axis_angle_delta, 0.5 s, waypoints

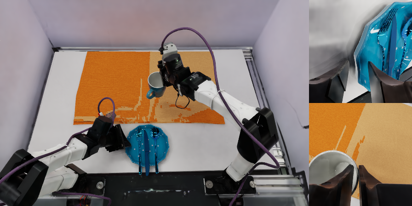R 404 -45 221, 78 28 -56, 34 -94 1, 8. L 174 128 24, 40 -49 -78, 5 -83 55, 32. Camera -168 11 964, 51 -1 -86, -1 -100 1

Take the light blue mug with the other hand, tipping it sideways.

right position: 0.0 0.0 0.0; rotation: 0.61 -0.79 0.00 0.2; gripper: 0.0
left position: -1.3 1.3 3.3; rotation: 0.81 -0.04 -0.58 1.7; gripper: 3.2
